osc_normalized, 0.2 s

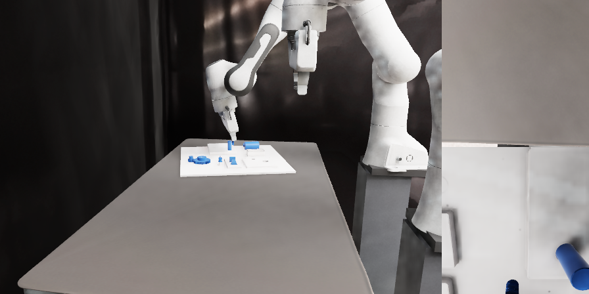R 536 -313 81, -24 -5 -97, 24 -97 -1, 11. L 331 255 315, 1 -2 -100, 3 -100 2, 78. Camera 381 1052 374, 14 -96 -23, -99 -15 0

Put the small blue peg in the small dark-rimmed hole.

[-0.154, 0.121, -0.001, 0.000, 0.000, 0.000, 0.82, 0.000, 0.000, 0.000, 0.000, 0.000, 0.000, -1.00]
